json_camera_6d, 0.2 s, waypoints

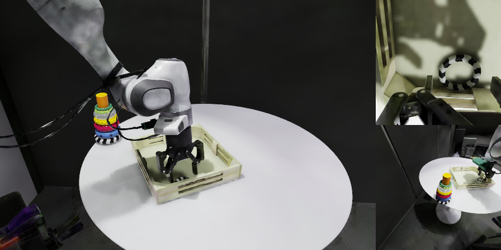R -13 157 743, 9 94 33, 88 -23 41, 77. Camera 522, 0 -88 -47
{"arm": {"position": [-0.013, 0.157, 0.743], "rotation": [-0.461, -0.255, 0.850, 0.883, -0.231, 0.410], "gripper": 0.077}}

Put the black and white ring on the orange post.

{"arm": {"position": [-0.013, 0.167, 0.746], "rotation": [-0.462, -0.250, 0.851, 0.883, -0.223, 0.414], "gripper": 0.077}}
